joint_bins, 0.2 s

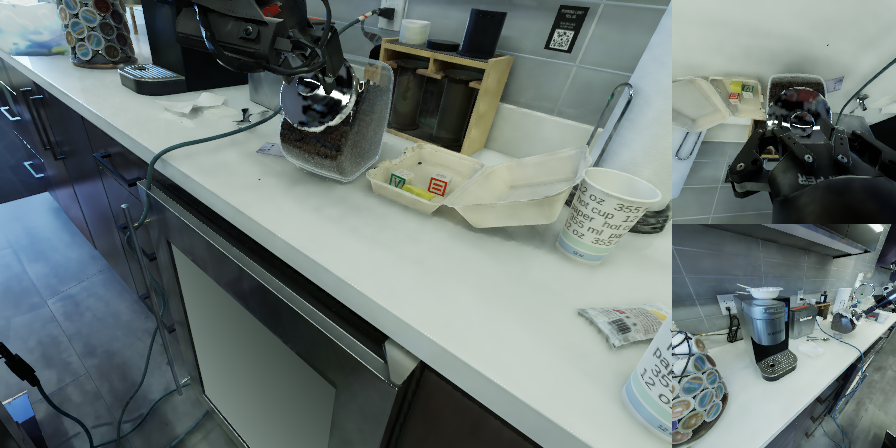R joints 4 7 -32 -124 62 149 -88, 598 -267 170, 63 12 -77, -18 98 1, 70. Camera 202 -666 297, 64 52 -56, 67 -74 9

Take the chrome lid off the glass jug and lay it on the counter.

128 128 128 128 128 128 128 88
